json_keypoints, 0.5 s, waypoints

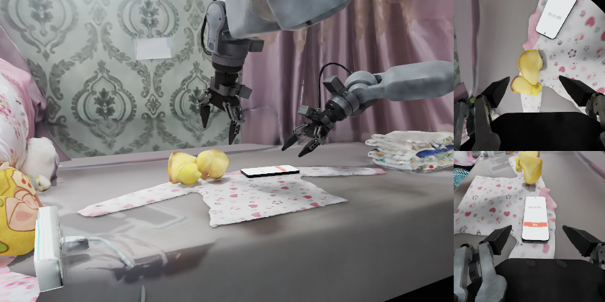R 547 182 60, 11 77 -62, 99 -14 0, 98. L 534 418 132, 37 -1 -93, -88 -31 -35, 97. Camera -248 770 263, 88 -43 -20, -44 -90 -1
{"right": {"points": [534.0, 89.2, 134.7, 488.6, 190.6, 60.0, 605.8, 173.6, 59.7]}, "left": {"points": [489.1, 419.0, 243.9, 481.9, 399.2, 112.0, 585.5, 436.0, 153.0]}}

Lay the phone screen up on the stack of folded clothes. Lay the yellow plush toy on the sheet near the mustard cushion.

{"right": {"points": [537.4, 101.1, 123.0, 492.0, 202.3, 48.0, 609.2, 185.3, 47.7]}, "left": {"points": [495.7, 422.7, 231.3, 489.7, 401.9, 99.3, 593.7, 438.8, 141.7]}}
